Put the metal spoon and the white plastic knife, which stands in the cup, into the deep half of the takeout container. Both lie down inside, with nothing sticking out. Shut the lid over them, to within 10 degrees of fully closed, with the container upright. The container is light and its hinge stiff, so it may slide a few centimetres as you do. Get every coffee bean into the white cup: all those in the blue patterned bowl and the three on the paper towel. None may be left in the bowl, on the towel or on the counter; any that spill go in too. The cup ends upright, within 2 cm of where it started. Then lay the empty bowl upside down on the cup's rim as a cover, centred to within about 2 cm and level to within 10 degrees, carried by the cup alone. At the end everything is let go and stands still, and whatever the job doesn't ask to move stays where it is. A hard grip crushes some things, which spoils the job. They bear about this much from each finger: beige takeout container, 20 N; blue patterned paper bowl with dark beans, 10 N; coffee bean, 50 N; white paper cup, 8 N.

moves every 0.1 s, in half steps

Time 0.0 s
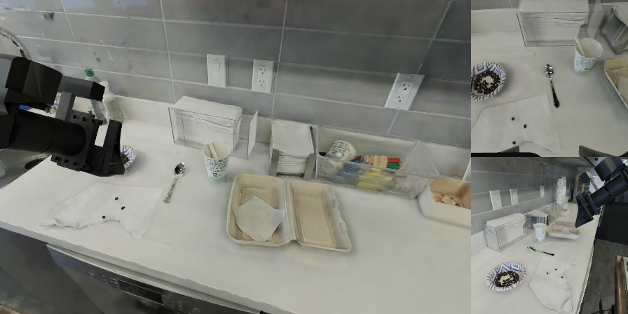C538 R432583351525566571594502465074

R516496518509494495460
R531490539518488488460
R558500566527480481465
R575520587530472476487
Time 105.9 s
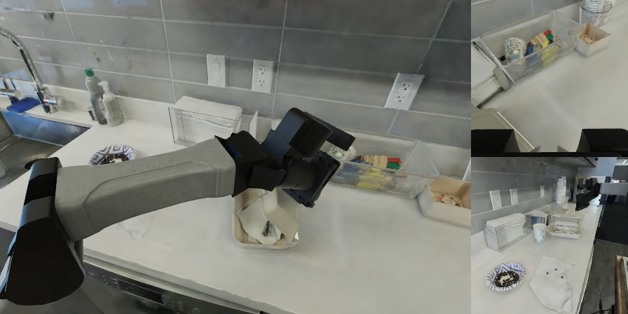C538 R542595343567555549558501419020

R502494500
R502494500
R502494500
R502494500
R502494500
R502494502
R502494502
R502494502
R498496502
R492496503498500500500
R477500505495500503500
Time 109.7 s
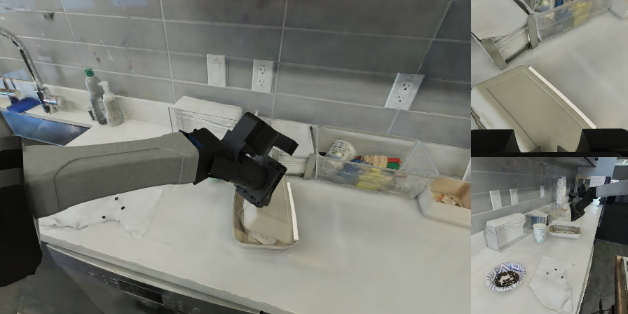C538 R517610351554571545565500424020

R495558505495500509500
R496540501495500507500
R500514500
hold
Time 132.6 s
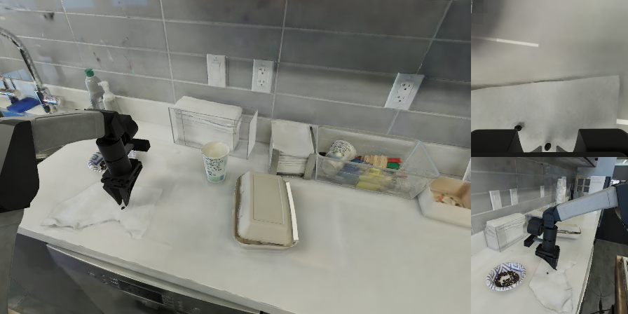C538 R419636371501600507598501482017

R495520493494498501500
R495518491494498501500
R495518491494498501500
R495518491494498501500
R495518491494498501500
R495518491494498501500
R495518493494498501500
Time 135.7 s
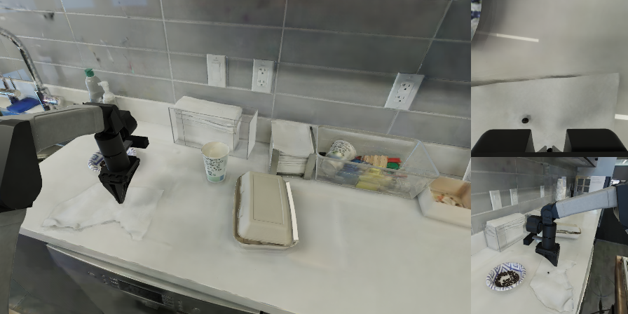C538 R419632371500600503598501483006

R500452498
R500460498
R500472498
R500476500
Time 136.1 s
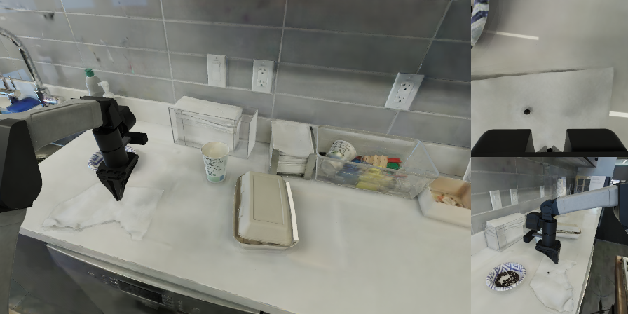C538 R419629370500600501598501483006

R501478504
R501480506506500499500
R501480508506500499500
R501480508508500497500
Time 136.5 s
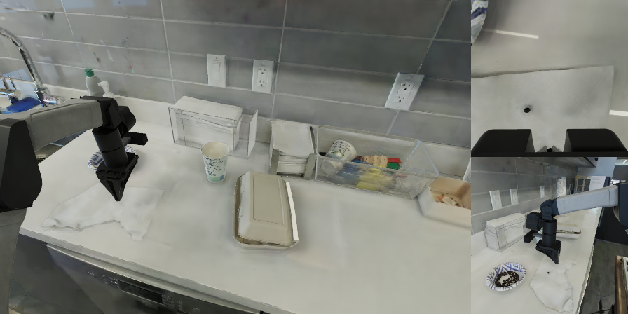C538 R419629369499600501598501483005

R501480508508500499500
R501482506506500499500
R501484506506500499500
R501488506
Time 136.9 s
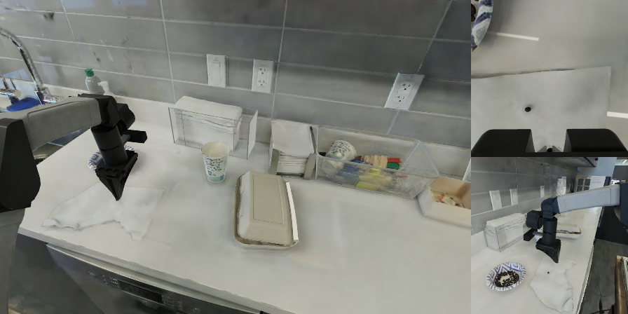C538 R419627370500600502598501483005

R501492504
R501498504
hold
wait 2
R496500512506498499500
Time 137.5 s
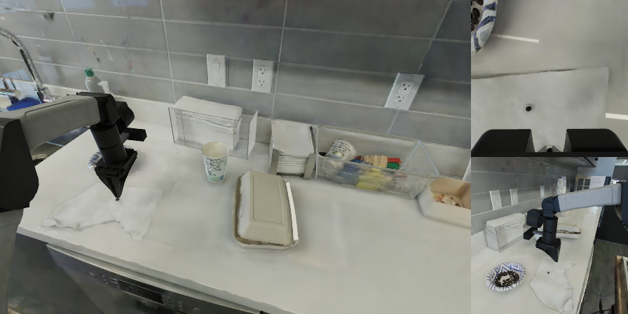C538 R419626370500600504598501483005

R491500523512496498500
R477496549529490498500
R466494572543484498500
R456494587553480497500
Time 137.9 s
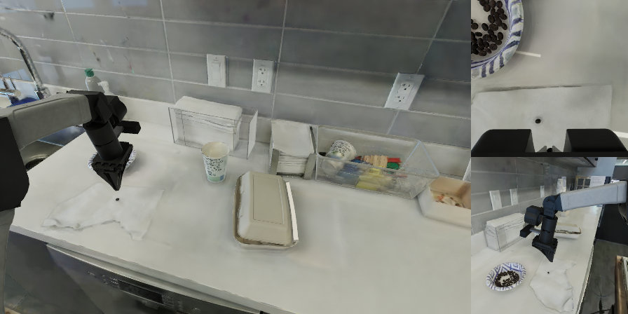C538 R416625377502598518599501488005

R454498601559478496500
R451500610561478498500
R450502618559480498500
R442502627548484501500
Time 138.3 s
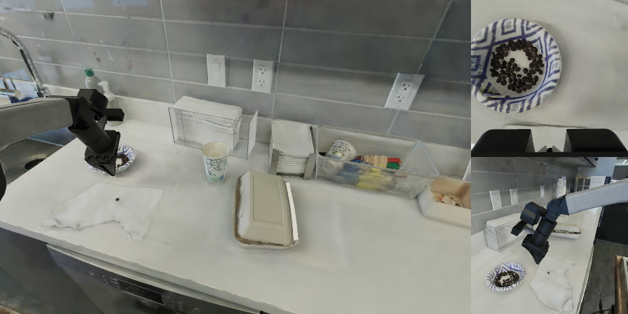C538 R408623392501589546600500499005

R435500632538486501500
R436514627524492501500
R440540613510496501500
R462574570
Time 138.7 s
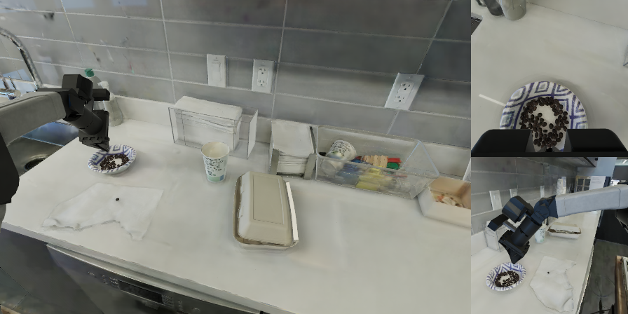C538 R397617414496578563600500506005

R483594534486504502500
R501600504482506502500
R506596501482506500500
R506580499486506500500
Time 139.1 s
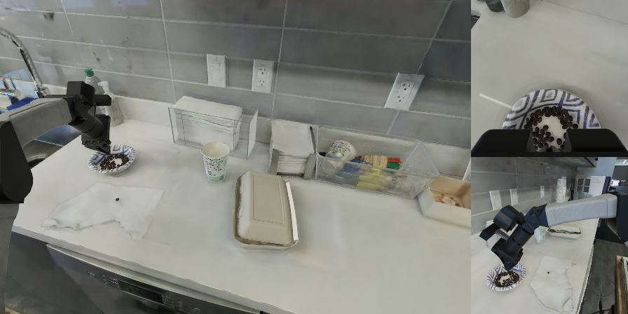C538 R394625418496579561600500507005

R508570501488506500500
R508560499490504501500
R508552499492504501500
R506550499492504501500
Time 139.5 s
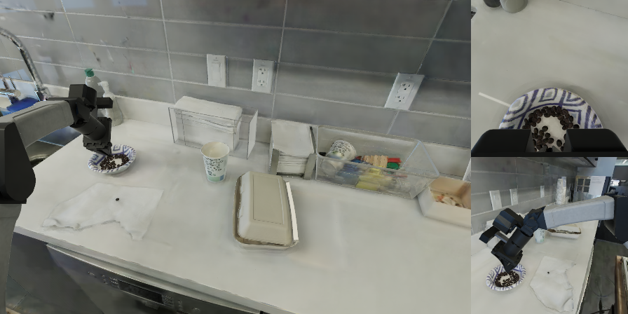C538 R394627418496580560600500506005

R506550499492504501500
R506552497490504501500
R506552497490504501500
R505548495490504501500
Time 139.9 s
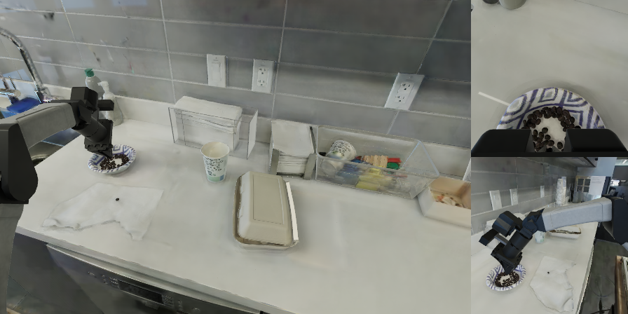C538 R394630418496581559600500506005

R503532494492502501500
R503510496
hold
R502492498
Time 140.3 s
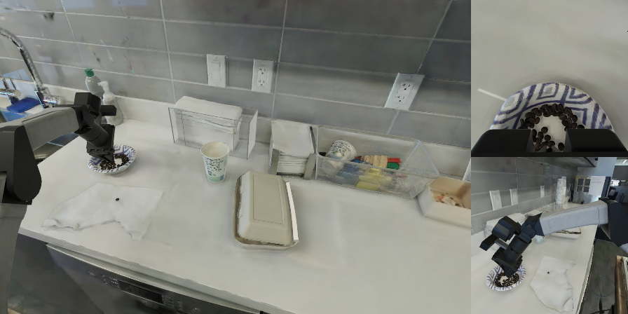C538 R394634418497582557600501505005

R502494498
R503496496
R503498496
hold
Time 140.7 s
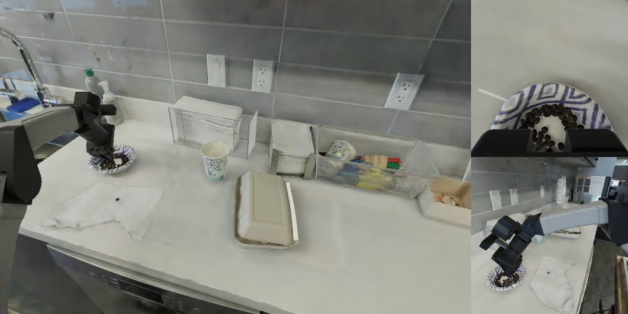C538 R394633418497582557600501505005

hold
hold
hold
hold
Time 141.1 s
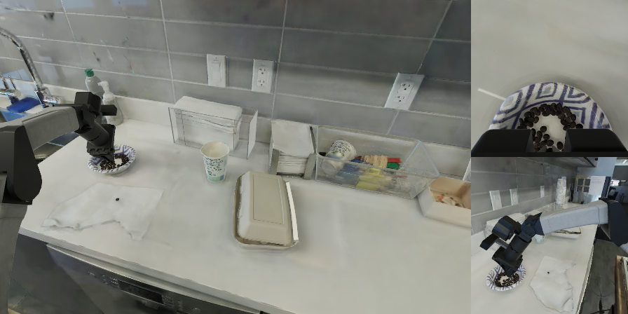C538 R395633418497582557600501505005

hold
R498498500502500500514
R498498500502500500513
R500498500502500500509
hold
